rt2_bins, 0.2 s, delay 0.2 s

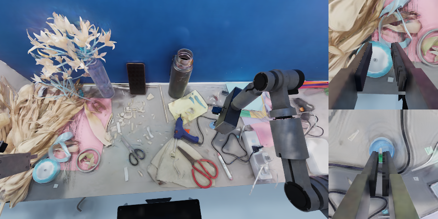R 511 -261 38, 0 0 -100, 86 -52 0, 5. L 391 411 138, 29 1 -96, 2 -100 -1, 21. Camera 306 22 622, 43 -8 -90, -7 -100 6

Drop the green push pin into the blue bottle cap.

0 127 127 126 128 128 128 255 128 128 128 128 128 128 200
